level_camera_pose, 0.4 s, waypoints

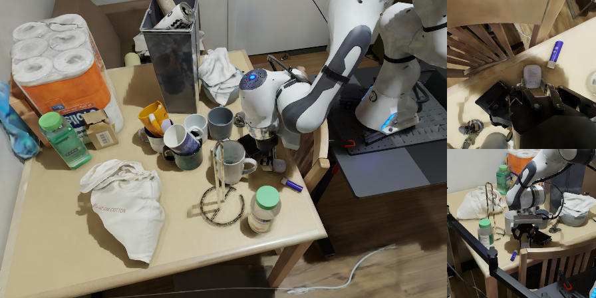R 148 782 515, 25 97 -6, -23 0 -97, 45. Camera 802, -1 81 59, 100 1 0
R537696379525597494477500403045

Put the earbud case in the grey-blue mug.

R526675390495599511453508412005
